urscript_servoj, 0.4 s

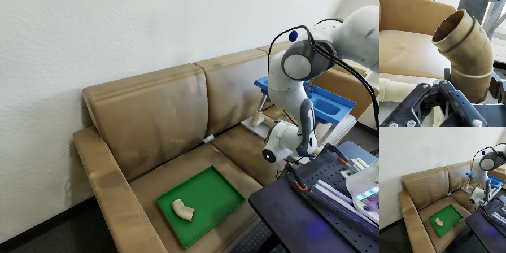R joints 18 77 -17 -118 -86 114 -2, 336 -288 185, 9 -99 -9, -97 -11 22, 50. Camera 29 642 820, 64 -40 -66, -47 -88 7
servoj([0.3215, 1.3441, -0.2906, -2.0526, -1.5005, 1.9878, -0.0374])
rq_move(113)

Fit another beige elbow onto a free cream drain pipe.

servoj([0.3027, 1.3129, -0.3155, -2.0964, -1.5991, 2.1135, 0.1858])
rq_move(229)
